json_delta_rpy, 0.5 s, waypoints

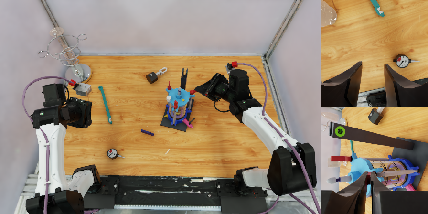R 363 -133 211, 73 55 -41, 5 -63 -77, 6. L 217 325 202, 55 -15 -82, -26 -97 0, 30. Camera -163 7 962, 50 3 -86, 2 -100 -2

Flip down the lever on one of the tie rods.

{"right": {"position": {"x": -1.9, "y": -4.0, "z": 4.0}, "rotation": {"roll": 23.1, "pitch": -1.1, "yaw": 1.2}, "grip": 0.00}, "left": {"position": {"x": 0.3, "y": -0.6, "z": 0.4}, "rotation": {"roll": 0.0, "pitch": -0.2, "yaw": 0.4}, "grip": 0.33}}
